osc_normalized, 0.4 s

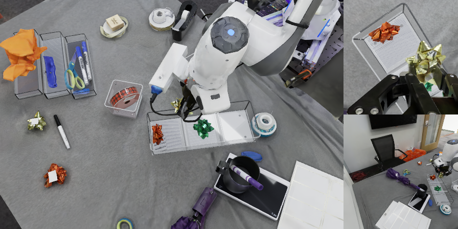R 577 -9 134, 9 -20 -98, -93 -37 -1, 31. Camera 863 257 863, -30 -34 -89, -75 66 0

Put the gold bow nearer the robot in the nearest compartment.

[-0.204, 0.222, -0.027, 0.006, 0.009, -0.049, 1.00]
